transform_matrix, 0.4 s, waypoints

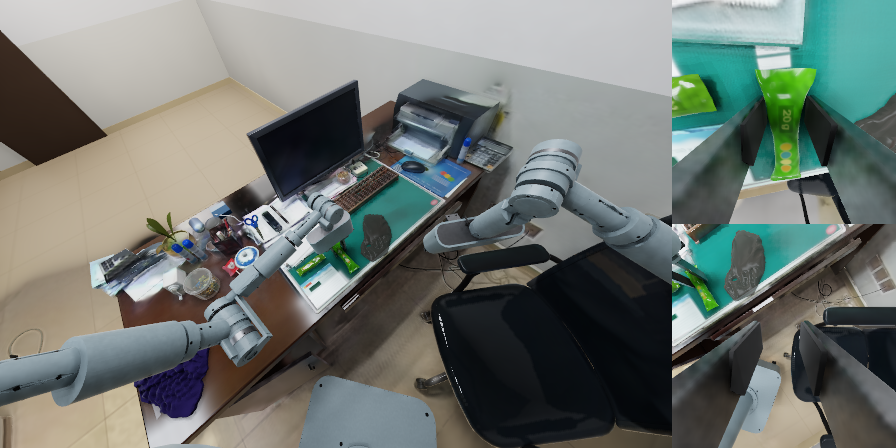R 597 -133 242, 32 11 -94, 34 -94 0, 36. L 669 181 16, 8 -9 -99, 71 -69 12, 38. Base. Head 14 54. Camera 261 12 777, 56 22 -80, 21 -97 -12
right matrix: 0.887 0.335 0.318 0.597 0.317 -0.942 0.109 -0.133 0.336 0.005 -0.942 0.242; gripper: 0.036
left matrix: 0.695 0.715 0.079 0.669 0.719 -0.689 -0.087 0.181 -0.008 0.117 -0.993 0.016; gripper: 0.038
base: 0.000 0.000 0.000
head: 0.249 0.948

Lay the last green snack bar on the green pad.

right matrix: 0.887 0.334 0.318 0.597 0.316 -0.943 0.108 -0.133 0.336 0.005 -0.942 0.242
left matrix: 0.695 0.714 0.082 0.670 0.719 -0.689 -0.089 0.180 -0.007 0.121 -0.993 0.016; gripper: 0.051
base: 0.000 0.000 0.001
